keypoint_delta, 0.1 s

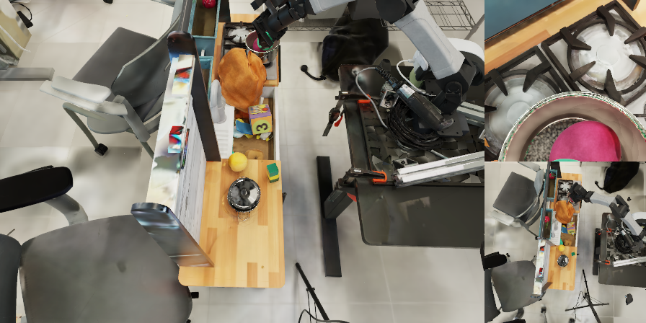R 87 812 893, -52 76 39, 59 0 81, 53. Camera 1033, 0 89 45, 100 0 0

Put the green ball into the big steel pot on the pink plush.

R501499501502500503496500496
